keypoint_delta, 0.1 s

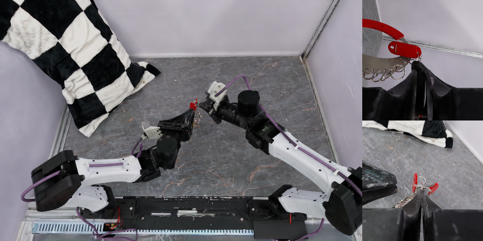R 50 712 460, -79 21 57, 53 -21 82, 1. L 7 717 431, 21 6 98, -18 -98 9, 12. Camera 963, -3 87 49, 100 3 0

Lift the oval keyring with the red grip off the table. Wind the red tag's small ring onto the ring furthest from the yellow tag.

R500500500502499504498501496 L500500499502502500500493502
